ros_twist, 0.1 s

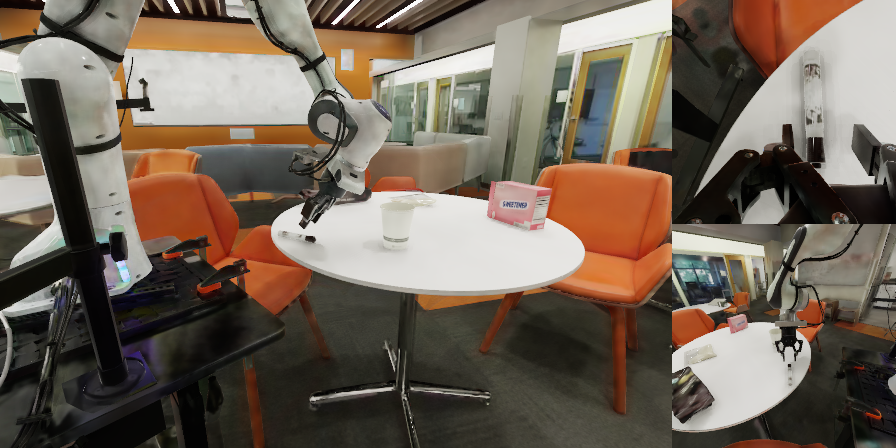R 457 -15 59, -20 54 -82, 94 35 0, 50. Camera -75 -717 332, 64 71 -30, 74 -67 0

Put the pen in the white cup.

twist: {linear: {x: -0.003, y: 0.008, z: -0.011}, angular: {x: 0.00, y: 0.00, z: 0.00}}
gripper: {position: 0.050}
